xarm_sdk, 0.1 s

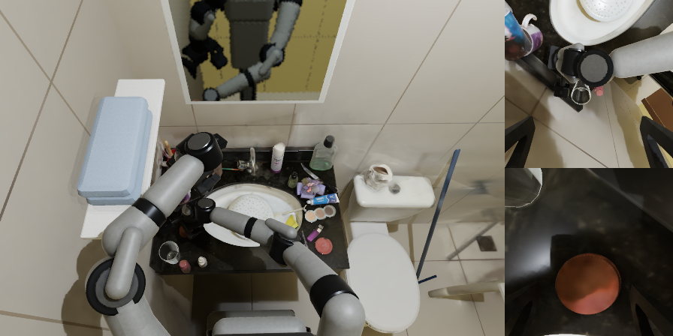R 402 242 26, -18 24 -96, 83 55 -2, 75. L 402 155 411, 0 -2 -100, -69 -72 1, 89. Camera -4 27 1196, 49 -3 -87, -3 -100 1
right.set_servo_cartesian([401.8, 242.3, 25.8, -179.0, -17.2, 123.3])
right.set_gripper_position(712)
left.set_servo_cartesian([401.6, 155.1, 410.9, 179.3, -1.0, -43.8])
left.set_gripper_position(839)

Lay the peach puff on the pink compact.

right.set_servo_cartesian([400.6, 245.1, 17.5, -179.7, -16.8, 124.3])
right.set_gripper_position(722)
left.set_servo_cartesian([401.6, 157.1, 409.9, 179.3, -1.0, -43.8])
